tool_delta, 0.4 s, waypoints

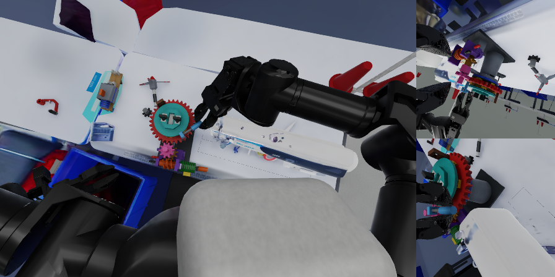R -28 649 186, -41 88 -26, 53 0 -85, 15. L -312 676 28, 81 31 50, 8 -90 43, 48. Camera 863, 0 98 20, 100 0 0

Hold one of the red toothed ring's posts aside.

R503499498500500500485 L500500500500500500501
